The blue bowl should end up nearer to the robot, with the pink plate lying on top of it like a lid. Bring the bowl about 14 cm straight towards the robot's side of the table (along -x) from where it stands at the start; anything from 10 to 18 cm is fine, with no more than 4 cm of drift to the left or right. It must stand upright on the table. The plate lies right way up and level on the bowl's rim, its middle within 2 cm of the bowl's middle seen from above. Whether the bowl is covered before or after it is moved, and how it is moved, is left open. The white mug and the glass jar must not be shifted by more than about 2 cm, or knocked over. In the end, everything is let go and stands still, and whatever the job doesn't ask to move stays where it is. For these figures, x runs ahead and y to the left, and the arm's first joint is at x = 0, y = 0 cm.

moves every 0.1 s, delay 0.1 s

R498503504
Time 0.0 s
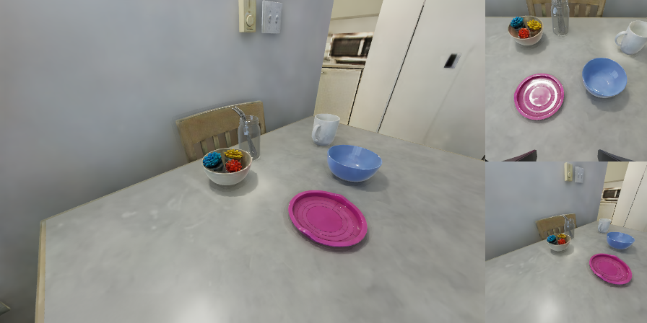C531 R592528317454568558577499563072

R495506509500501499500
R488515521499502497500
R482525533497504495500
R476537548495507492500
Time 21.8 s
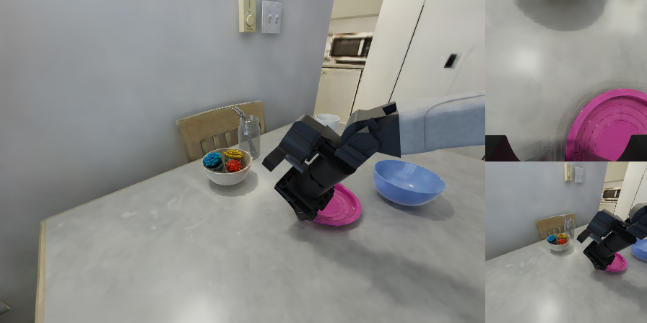C531 R534588334482587546569477569040

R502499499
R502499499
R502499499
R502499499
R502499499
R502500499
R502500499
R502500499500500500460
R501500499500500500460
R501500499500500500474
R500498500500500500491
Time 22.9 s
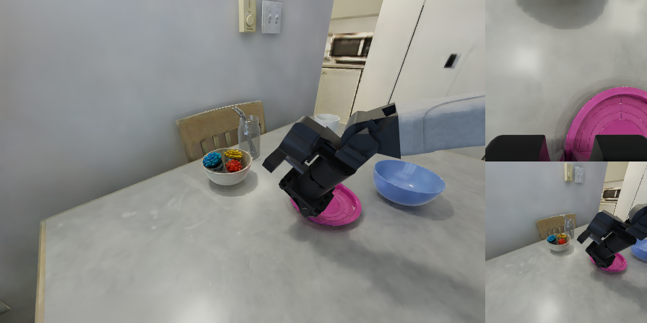C531 R535588334482587546569477569009

R500498500500500500491
R500497500500500500491
R501492500
R503486500
R509469500500502500491
R515452500
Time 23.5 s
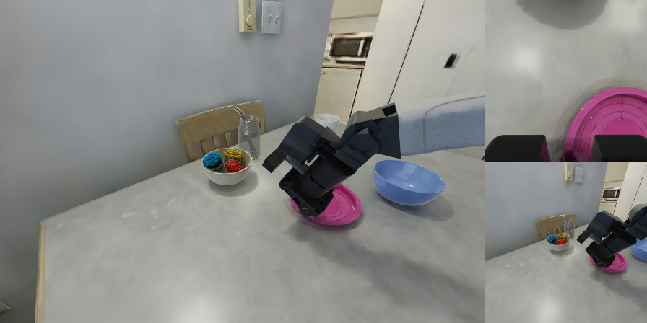C531 R536587334483587546569477569009

R527436500500507500491
R535426502501510501491
R549431502501514501492
R561444502501517500492
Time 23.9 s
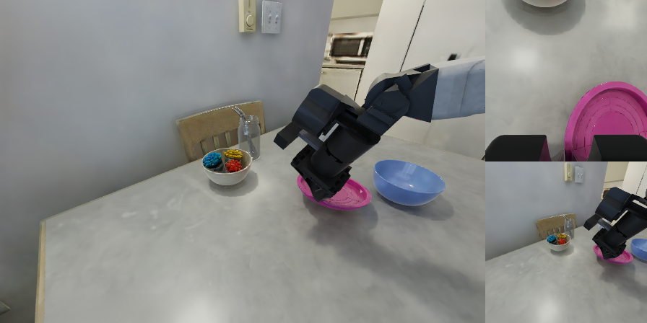C531 R544566335483586548574479564008

R569469500500516498492
R567487500499515496492
R550499500499511497492
R530501503501508499492
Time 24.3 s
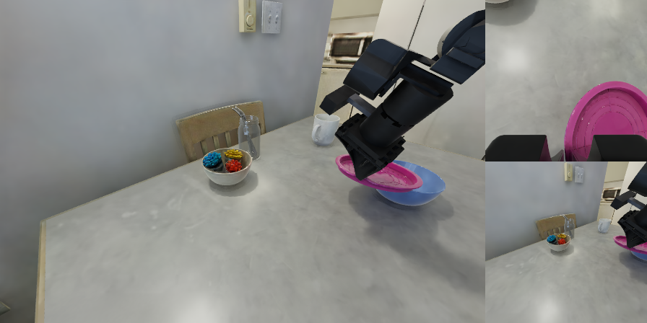C531 R564561334493588546580478555008

R511498504503504501492
R501494506505503503492
R496490507505502504492
R496489506505502503492
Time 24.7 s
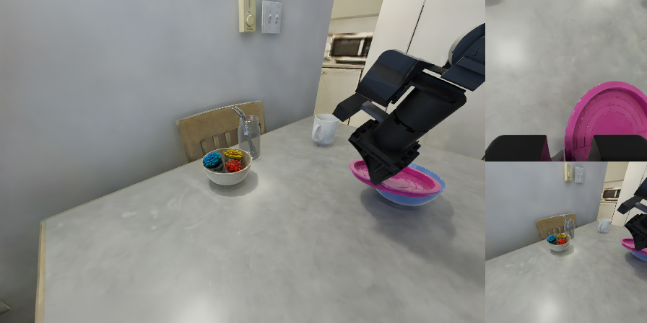C531 R567563333495589545581477554008

R497490506504502503492
R497491505504502502492
R498491505504502502492
R498493504503502502492
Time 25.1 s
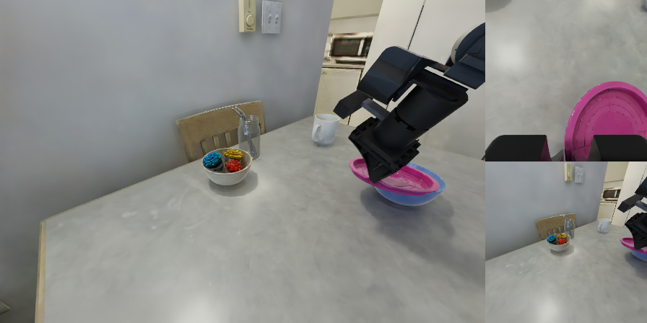C531 R567562334494588547582477553008

R498495503
R499498501
hold
hold
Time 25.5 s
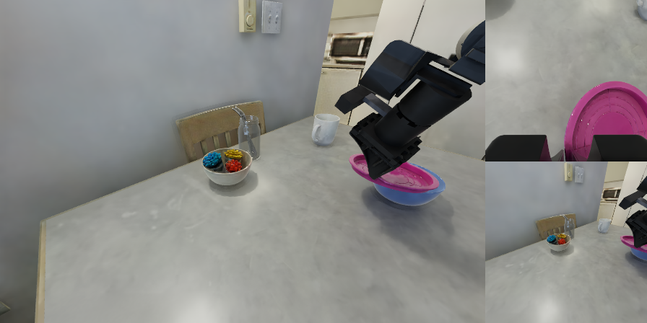C531 R567561335494587549583477551008

R506500503
R513500505
R529500511
R544502516
R547507517499498498492
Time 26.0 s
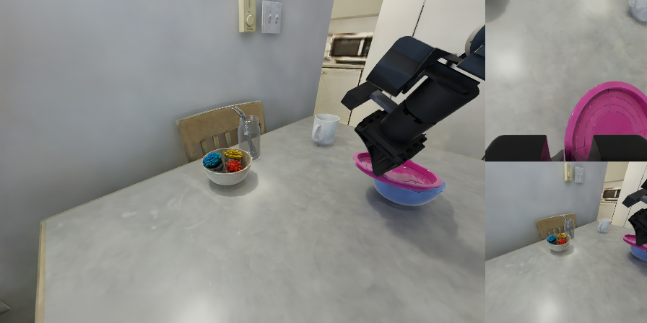C531 R576559339495586551585477547008

R541511515498496499492
R525517509498494499492
R514521504497493500492
R505521501498493501492
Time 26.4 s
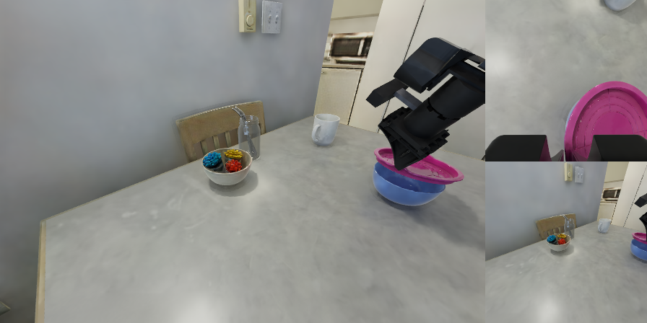C531 R587563343497586551585476546008

R501520499498493501492
R498515498498494501492
R498512499498495501492
R498510498498496501492
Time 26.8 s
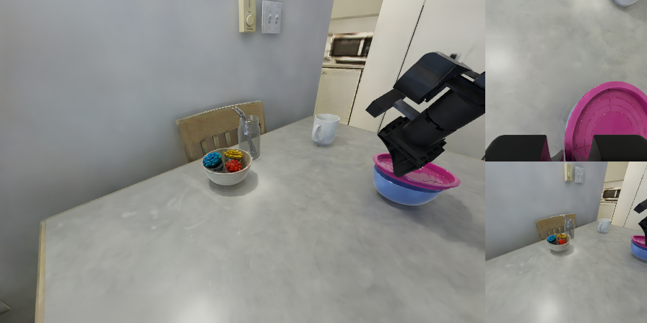C531 R587565343496586551585476548008

R499510497497496501492
R500510496497496500492
R500509496497496500492
R500509495497496500492
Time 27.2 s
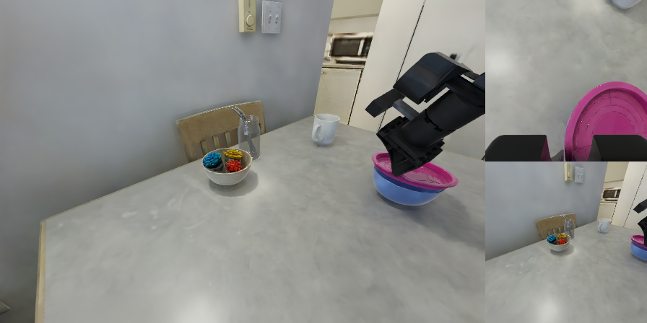C531 R587566343495586552585476548008

R500509496497496500492
R500508496497497500492
R500505497497498500492
R499504497
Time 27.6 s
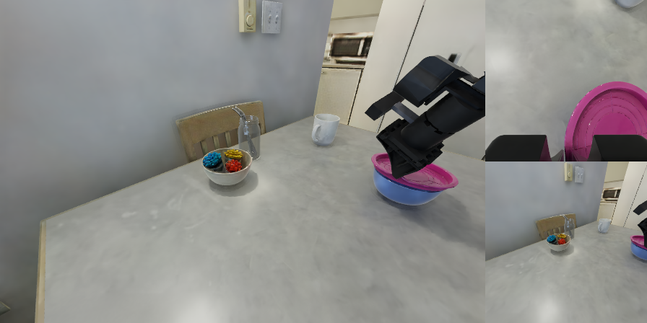C531 R587567343494586550583476550008

R499504497
R500503498
R500503498
R501503498
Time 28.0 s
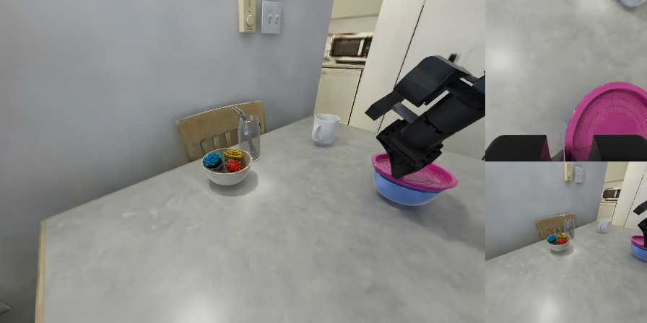C531 R587567343493586550583477551008

R501503498
R501503498
R501503499
R501503499
R501503499
R501503499
R501503499
R501502499
R501502499499500500540
R501502499499500500540
R501497497499500499540
R503491496500500499540
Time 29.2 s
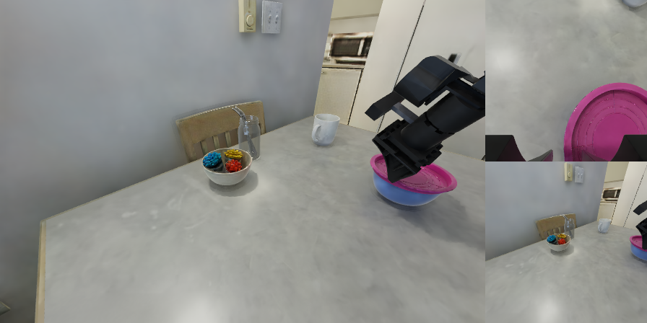C531 R586567342492587548583479552057

R504477489500501499521
R504462484501501500512
R504444476503501501500
R503428471505501503500
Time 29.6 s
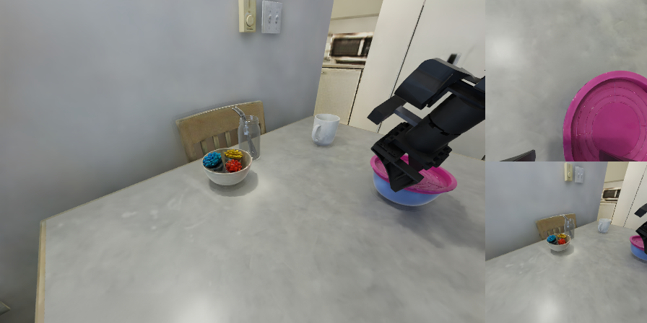C531 R590563336496590544582478553074

R500430475507501504500
R500443480507502503500
R504466489505503501500
R506481494503504499500
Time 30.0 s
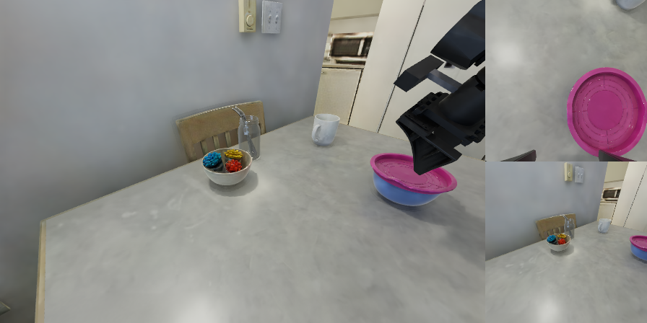C531 R588550331492588546582479554074

R504485498503504500500
R502484501505503501500
R500483503506503502500
R499483504506503502500
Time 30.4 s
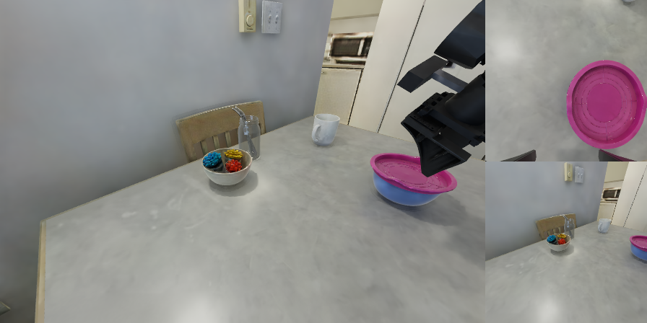C531 R590550330494589545582478553074

R499483503506502502500
R498485502505502502500
R499490501503501502500
R499496501
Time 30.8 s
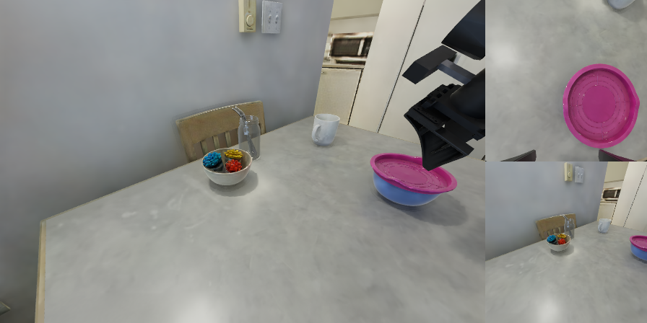C531 R589546330493587549583477551074

hold
R500503500
R500503500
R500503500
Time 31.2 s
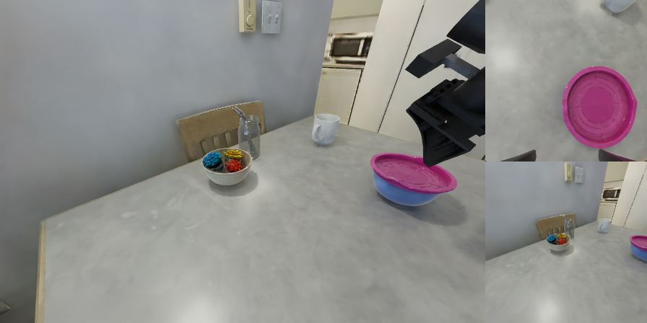C531 R589546330493587550583478550074

R500503500
R500503500
R500503500
R500502500
